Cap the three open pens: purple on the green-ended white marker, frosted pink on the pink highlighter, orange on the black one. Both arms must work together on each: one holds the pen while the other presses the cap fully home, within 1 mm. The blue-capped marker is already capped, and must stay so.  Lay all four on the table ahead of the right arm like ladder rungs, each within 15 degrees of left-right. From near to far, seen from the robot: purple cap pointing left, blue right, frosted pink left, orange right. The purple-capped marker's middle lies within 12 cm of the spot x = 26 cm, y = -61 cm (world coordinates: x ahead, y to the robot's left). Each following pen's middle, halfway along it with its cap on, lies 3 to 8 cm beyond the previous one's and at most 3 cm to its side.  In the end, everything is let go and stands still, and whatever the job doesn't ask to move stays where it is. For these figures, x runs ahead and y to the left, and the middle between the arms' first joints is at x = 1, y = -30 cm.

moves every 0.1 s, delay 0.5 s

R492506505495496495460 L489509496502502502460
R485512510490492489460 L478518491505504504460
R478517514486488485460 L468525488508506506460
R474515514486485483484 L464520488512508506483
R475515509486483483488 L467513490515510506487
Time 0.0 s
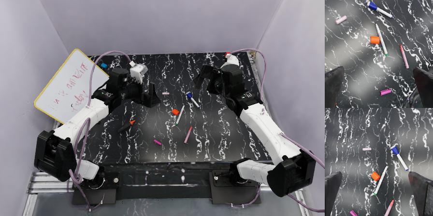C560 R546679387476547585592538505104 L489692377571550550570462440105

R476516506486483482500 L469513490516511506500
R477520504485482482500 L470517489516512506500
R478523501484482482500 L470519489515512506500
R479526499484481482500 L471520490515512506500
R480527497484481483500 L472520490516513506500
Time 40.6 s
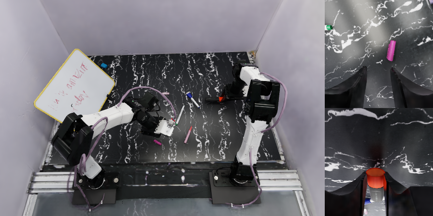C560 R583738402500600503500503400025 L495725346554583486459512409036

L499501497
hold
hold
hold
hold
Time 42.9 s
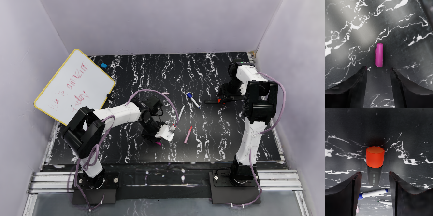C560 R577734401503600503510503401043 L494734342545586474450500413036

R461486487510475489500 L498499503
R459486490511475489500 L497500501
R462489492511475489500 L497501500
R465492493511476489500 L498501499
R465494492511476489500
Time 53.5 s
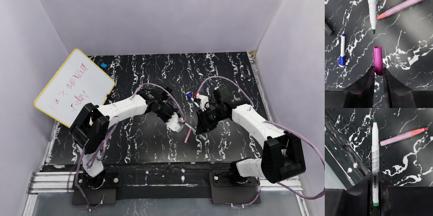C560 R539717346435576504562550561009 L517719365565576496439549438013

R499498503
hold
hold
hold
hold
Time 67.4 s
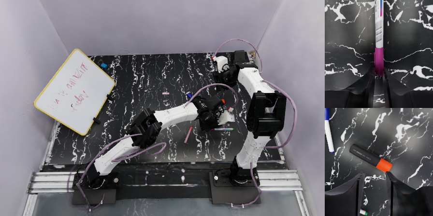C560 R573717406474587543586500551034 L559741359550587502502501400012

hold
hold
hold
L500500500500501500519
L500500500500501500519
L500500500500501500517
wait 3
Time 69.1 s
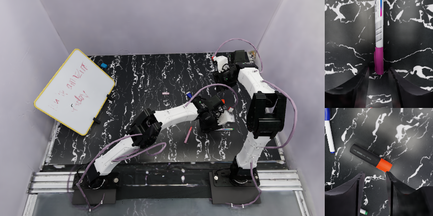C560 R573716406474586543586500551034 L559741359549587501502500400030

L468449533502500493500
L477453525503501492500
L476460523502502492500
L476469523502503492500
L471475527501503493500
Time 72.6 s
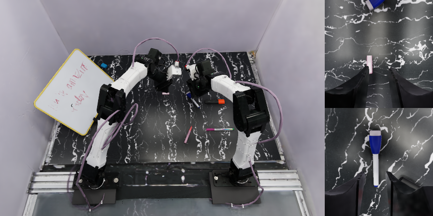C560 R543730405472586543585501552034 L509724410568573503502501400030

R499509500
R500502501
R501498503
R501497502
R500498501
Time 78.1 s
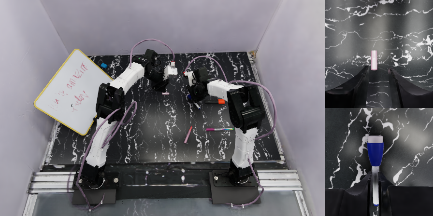C560 R543740402477589540589502546009 L504730413569572502503500400030

R519474492506534499492 L502500500500502497500
R519474493507534499492
R520475493507535499492
R521475493507535499492
R521476492507535499492 L499501501
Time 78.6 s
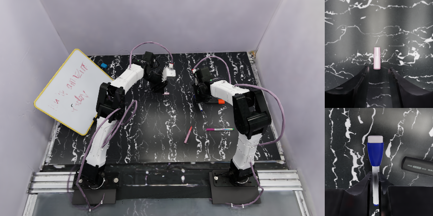C560 R549735397493590544599501515009 L504733414570571502502501400030

R521477491507534499492 L499502501
R521478490507534498492
R522479490506534498492
R522480490506535498492
R523480489506535497492
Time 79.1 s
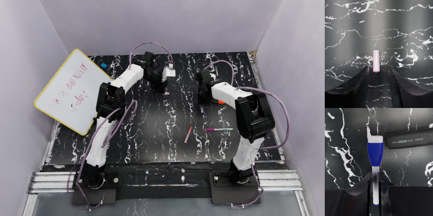C560 R554733392510590543598499480009 L504732414572569501501501400030

R523479489507535497492
R523479490508534497492
R523479491508534496492
R523479491508534496492
R525480490507534496492
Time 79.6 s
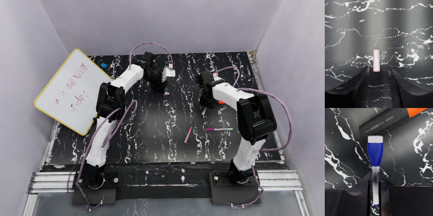C560 R558732387523590537587498451009 L504733414572569501501501400030

R525481491507534496492
R527482492507535495492
R527484493507535495492
R526486492507534495492
R526489493506534494492
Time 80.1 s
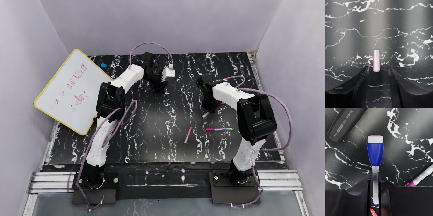C560 R563733380537590524562496422009 L504733414572569501501501400030

R525497492506532494492
R524503492504530494492
R521503494504524494492
R518505495503517494492
R515506495502510494492
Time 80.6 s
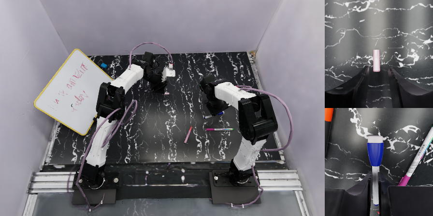C560 R568733376543590511530497405009 L504733414572569501501501400030

R513505497502506495492
R511504501503504495492
R511502504504504495492
R510501505504503495492
R510502504504503495492
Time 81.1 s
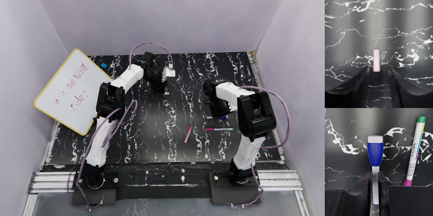C560 R572737373546589501506498400009 L504733414572569501501501400030

R510501504503503495492
R510500504503503496492
R509500503503503496492
R508499502502503496492
R509499502502503496492
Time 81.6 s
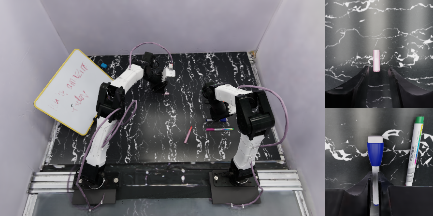C560 R572741373546589500504498400009 L504733414572569501501501400030

R508499501502502496492
R508499502502502497492
R507499502502502497492
R506499501502502498492
R504499501
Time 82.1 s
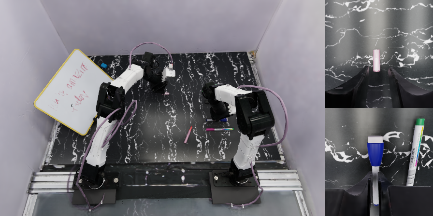C560 R573741373547588500504498400009 L504733414572570501501501400030

R503499500
hold
hold
hold
hold
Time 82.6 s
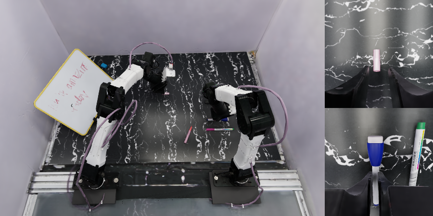C560 R574741374549587501502500400009 L504733414572570501501501400030

hold
R500499499499500500521
R500499499499500500521
R500499499499500500518
hold
R499499499
R499499499
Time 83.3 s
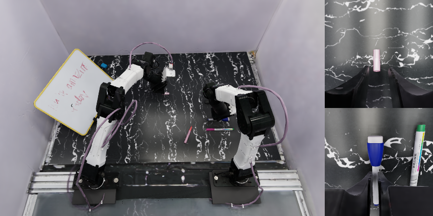C560 R575741374550587502501501400009 L504733414572570501501501400030

hold
R499487499
R499476500
R489464497501493499500
R479455495504486498500
R470457490506479497500
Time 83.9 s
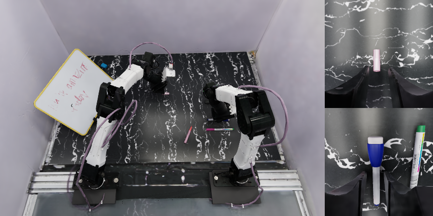C560 R575741374550587501501501400029 L504733414572570501501501400030

R466463487507475496500
R470474485506474494506
R474484482504474492506
R475488482504474491505
R473488484505474492500
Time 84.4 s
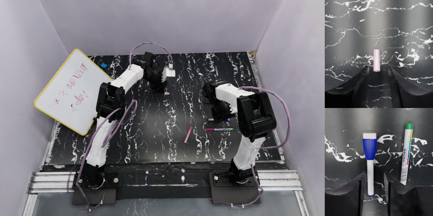C560 R572735371551586502506499400029 L504733414572570501501501400030

R473489486507474492500
R472489488508474493500
R471491489508474493500
R469492491509474494500
R468494492509474495500
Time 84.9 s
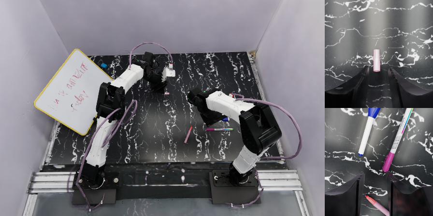C560 R557727363550583524540502409034 L504733414572570501501501400030

R467496491509474496500
R467497492510475497500
R469498494510477497500
R474498498509482498500
R479500501508486499500
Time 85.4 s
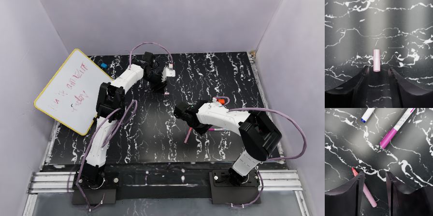C560 R546727354546578542568500427034 L504733414572570501501501400030

R483503503507489499500
R486506502506490499500
R487507502506491499500
R488505502505491499500
R488504503506492500500
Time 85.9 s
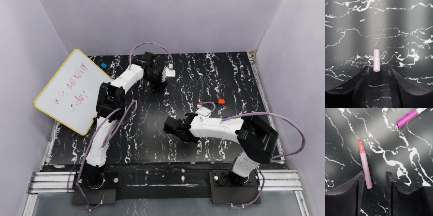C560 R536728349536574557585500447034 L504733414572570501501501400030

R488504503505493500500
R488504503505493499500
R490503503505494499500
R492500504505495500500
R494498505505496501500
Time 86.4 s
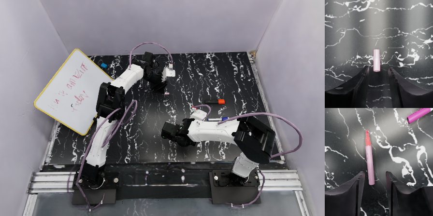C560 R533731348533573560589499454034 L504733414572570501501501400030

R495497505505497501500
R495497505505497501500
R494496505505497501500
R495496505504498501500
R496496504503499501500
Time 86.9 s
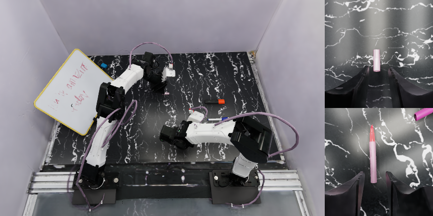C560 R532733347531572562590498457034 L504733414572570501501501400030

R498497502
R499498501
hold
hold
R500505499 L500507501500501500500
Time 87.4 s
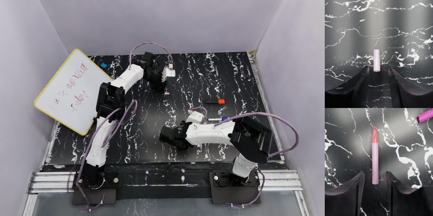C560 R531733348530570565591499459034 L504733414572570501501501400030

R500510499 L501513501
R500513499 L501515501
R500515499 L501519501
R500516499 L500522499
R500517499 L499524497
R501515499 L499524496497501502500
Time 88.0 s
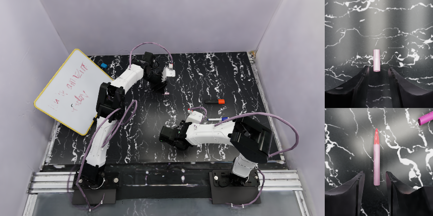C560 R531733348529569566591500459034 L504733414572570501501501400030

R500514499 L498525494496501502500
R501514499 L498526494496501502500
R501513499 L498521495497501501500
R502511499 L498517496
R501509499 L498516495
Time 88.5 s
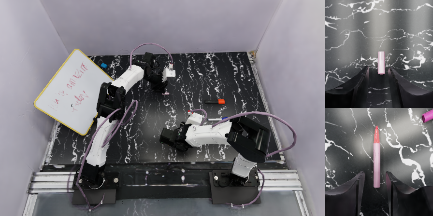C560 R530736348529569566591501459034 L505734416573569503501503400030

R502508499 L498517494
R503508498 L497517493497501501500
R503508498 L497517493497501502500
R503507498 L497516493497501502500
R503507498 L497516493497502502500
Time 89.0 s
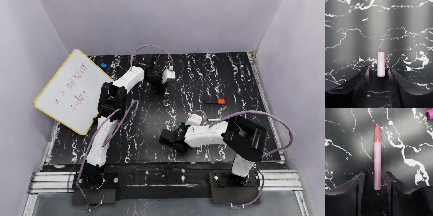C560 R530739348528569566591502460034 L505738416572569502501502400030

R503506498 L497515493497501501500
R503506499 L498512495
R502503499 L499506496
hold
hold
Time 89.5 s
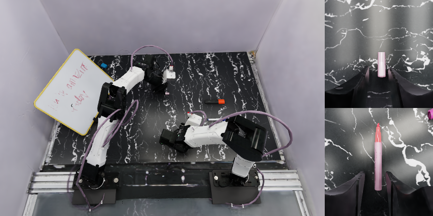C560 R530739348528569566591502460034 L505738416572569502501502400030

hold
R501501499499500500466 L500501500500501500469
R500501500499500500466 L500501499500501500469
R500501499499500500478 L499501500500500501481
R499501499499500500492 L499501500500500501489
R499501499499500500492 L499501500500500501489
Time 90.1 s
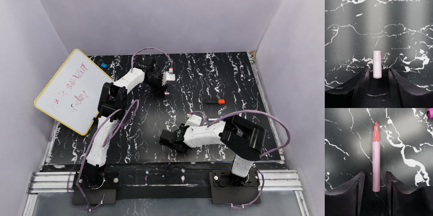C560 R530741348529569566591500460034 L505741414572570500501500400030

R499501499499500501492 L499501500500500501489
R499491500 L499492500
R498481499 L499483500
R501471505499494501492 L505467507506501499490
R502460512500488501492 L510450515512503497490
R503457520500481502492 L516445523520504494490
R507464524500477500492 L519443527526506492490
R510476523499473498492 L519449525529506491490
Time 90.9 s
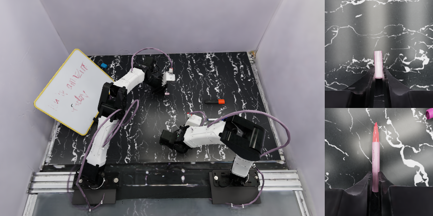C560 R531740348530569566591500460010 L505741414572569500500500400011

R506481524499471498492 L520446524532507490490
R501481525500469499492 L520442523535507489490
R497479528501468501492 L520439525537507488490
R495479528502467502492 L519439524539507488490
R495480528503466502492 L518440522539507487490
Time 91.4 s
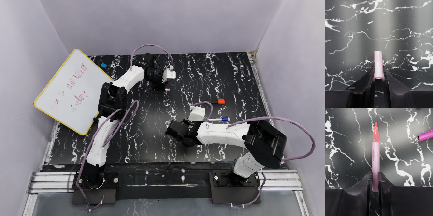C560 R534729353520569569596501472010 L506736418573568504496511401011

R494479528503466502492 L517441519539508487490
R492479528504465503492 L516441517539508487490
R491478529504465504492 L515439514539508486490
R490476530505465504492 L515438511540508485490
R489473531507464505492 L514437506540509485490
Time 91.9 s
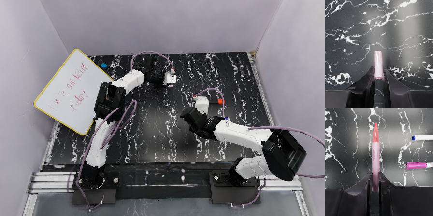C560 R541725362500572569600497502010 L510732422579559517489541409011

R486470534508464506492 L514436503540510485490
R485468537509464506492 L513436500540510485490
R485469538509464506492 L512435497540510484490
R486470537509465506492 L511437492540510484490
R487472534508465506492 L509438488541510484490
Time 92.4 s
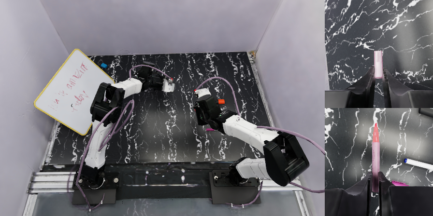C560 R545725369482576563596498530010 L511731423584548527486565425011

R487474532507465505492 L508439483541510485490
R487476530507466505492 L508441481540510485490
R487478522506473505492 L508443485533508487490
R485480516506478505492 L510449487528507489490
R484482512505482505492 L511459488523505490490
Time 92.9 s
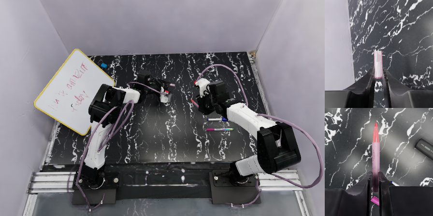C560 R546721382459575553579501561010 L512729419591529531488588454011

R484482513506485505492 L510468487518504492490
R485482514506488505492 L509476487515504493490
R487482513506490505492 L508482489512503495490
R487481513506490505492 L506486490510502495490
R487481514506491505492 L506487491509502496490
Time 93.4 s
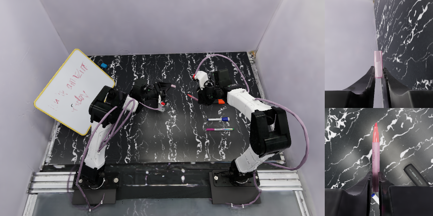C560 R545719389446574540561502579010 L513722413595511529494598482011

R487481514505491505492 L506487491509502495490
R488482512505492505492 L505486493508502496490
R489481509505493505492 L504486495507501496490
R491482506505494505492 L504485497506501496490
R491482506505494505492 L504484498505501496490
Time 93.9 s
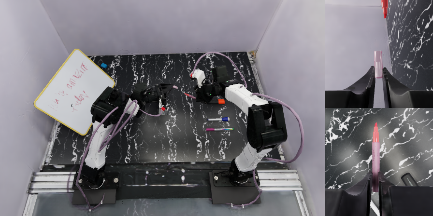C560 R543719392443574537556502583010 L515721409596506527496600492011

R491481507506495505492 L503486499504501497490
R491481507506495505492 L503486499504501497490
R492483507505496505492 L503487499503501497490
R494486505504497504492 L502488499503500498490
R497491503503498502492 L501491500
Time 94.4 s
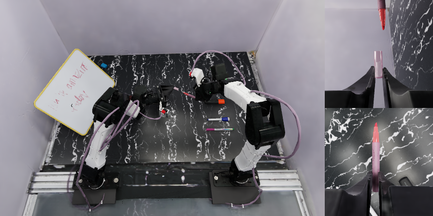C560 R542719393442574534553502585010 L516721408596503526498600496011

R499495502 L500493501
R501497502 L499495502
R501497502 L499495502
R501497502 L500495502
R501497502 L500495502
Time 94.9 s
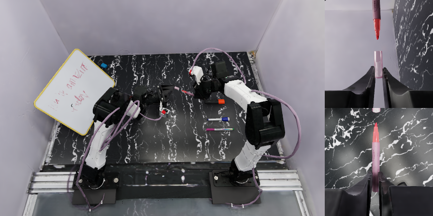C560 R540716395437570534549501587010 L517719407597501525499600500011

R501497502 L500495502
R501497502 L500495501
R501498501 L500495501
R501498501 L500496501
L500497501
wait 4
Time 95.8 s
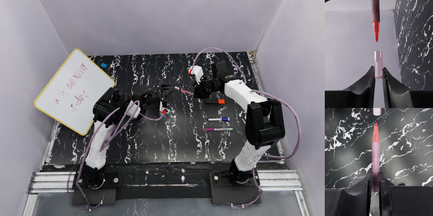C560 R540715395437570534548501588010 L517718407597500525500600501011

hold
hold
hold
hold
R501502500 L502500499
R501502500500500501492 L505500498
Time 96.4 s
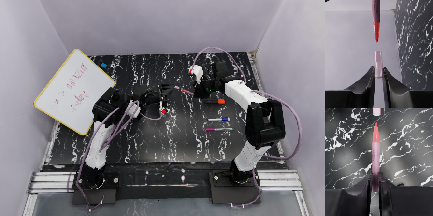C560 R539715395437569535548500588010 L517718407597500525500600500011

R501503500501499501492 L508500496
R501503500 L507499496
R500504498 L504499498
R499505496 L501500500
R498505495
R498506495
R499506495
R499506495
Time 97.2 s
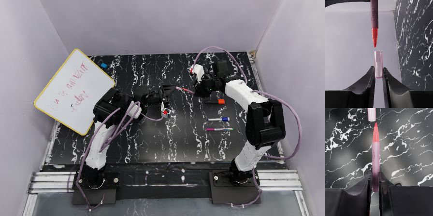C560 R540714397437569537549499587010 L518718406597500525500600500011

R499506495
R499504496
R499502497
R499501498
hold
hold
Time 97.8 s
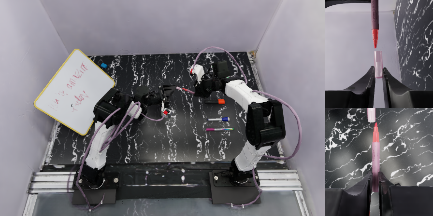C560 R540715396437569536549498587010 L519718406597500526500600500011

hold
hold
R498500498 L501500500
R497500497 L501500499
R497500497 L501500499
